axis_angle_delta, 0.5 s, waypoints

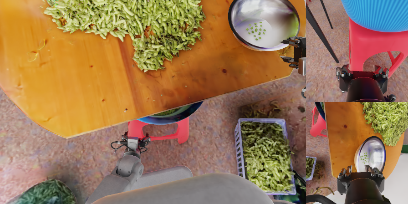R 465 -538 863, 62 1 -79, 79 3 62, 46. L 405 -11 370, 62 -18 -76, -28 -96 0, 88. Camera 112 -25 1634, 32 -7 -94, -21 -98 0

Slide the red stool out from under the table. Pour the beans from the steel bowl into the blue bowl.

right position: 1.9 -0.3 -2.6; rotation: 0.38 0.41 -0.83 0.5; gripper: 4.6
left position: 3.8 -0.4 -3.8; rotation: -0.47 -0.65 -0.59 0.7
